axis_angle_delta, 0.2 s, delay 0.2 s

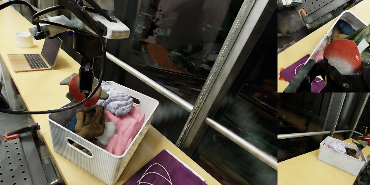R 461 -41 295, -1 0 -100, 43 90 0, 59. Camera 302 -410 540, 61 63 -48, 78 -59 22

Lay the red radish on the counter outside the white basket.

position: 0.0 6.6 0.1; rotation: 0.97 -0.16 0.18 3.6; gripper: 1.8
